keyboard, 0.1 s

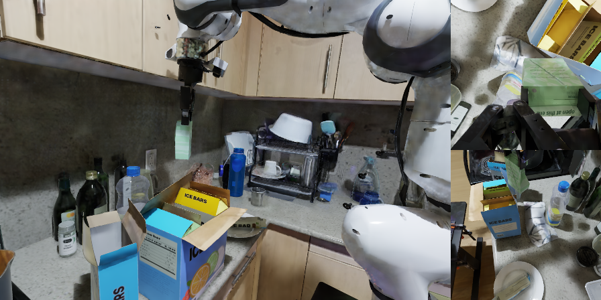R -112 34 647, -3 100 2, 5 2 -100, 55. Camera 478, 1 17 99, 100 -7 0

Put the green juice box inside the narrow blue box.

> a5 r2 s11 q1 x1
